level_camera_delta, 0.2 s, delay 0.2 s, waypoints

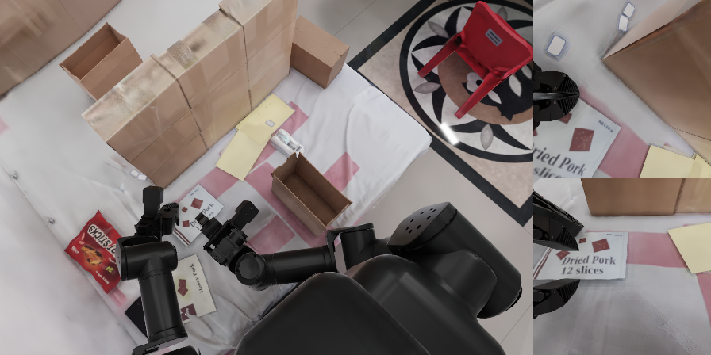R -192 1050 158, -44 81 39, 60 59 -54, 40. L -304 1078 211, 7 85 53, 99 -1 -11, 0. Camera 1101, 0 96 28, 100 0 0

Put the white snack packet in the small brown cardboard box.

R500500499500500500501 L498516494500500501500
